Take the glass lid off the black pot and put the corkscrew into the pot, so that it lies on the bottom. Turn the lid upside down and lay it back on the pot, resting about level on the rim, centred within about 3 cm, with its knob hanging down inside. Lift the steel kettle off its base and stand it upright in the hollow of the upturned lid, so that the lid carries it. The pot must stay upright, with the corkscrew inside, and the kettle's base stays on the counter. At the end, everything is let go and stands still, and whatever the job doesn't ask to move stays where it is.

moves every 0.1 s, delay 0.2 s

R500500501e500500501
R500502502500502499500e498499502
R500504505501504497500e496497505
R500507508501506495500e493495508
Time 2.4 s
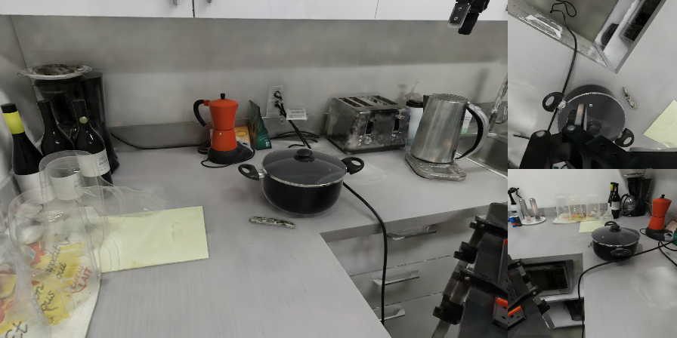C528 R591512392485599498431488429088e683449305

R499509512502508493500e490492512
R497511516503511491500e487490516
R495512519505513489500e483488519
R493512523506514488500e479487522
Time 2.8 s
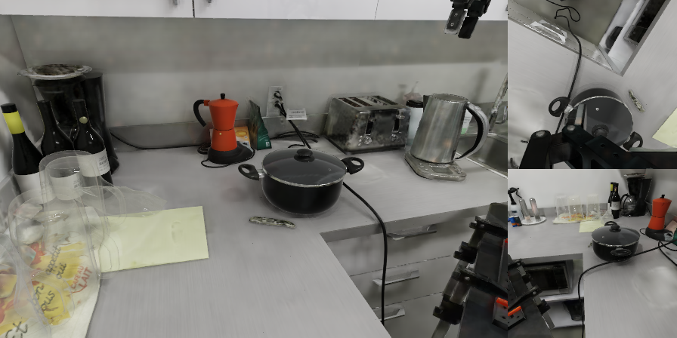C528 R592513393488599498428490432088e682448306

R491513526507516487500e475486525
R490514528508517487500e471486527
R488516531510518487500e468486529
R486517532512519486500e465486530
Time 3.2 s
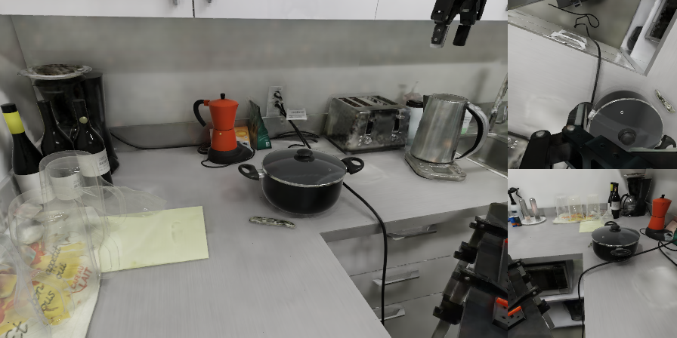C528 R592519398501600503417502444088e678445312

R484518533513519486500e462487532
R481519533515519487500e459489532
R479519535517519488500e457491533
R476520535519518489500e454493532
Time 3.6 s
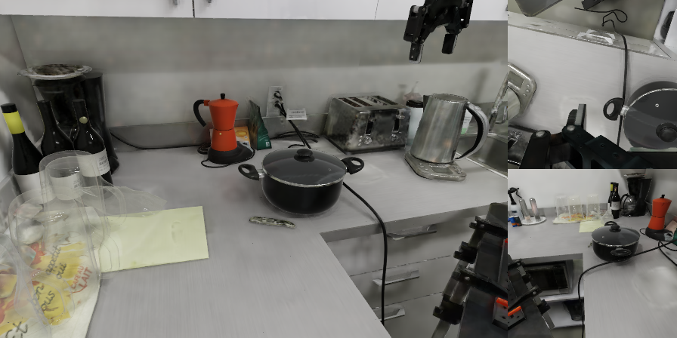C528 R590525406516598512410520461088e669441320

R473521534520517490500e452495532
R470522533522516492500e450498531
R467524533523515494500e449501530
R465525531524514495500e448503529
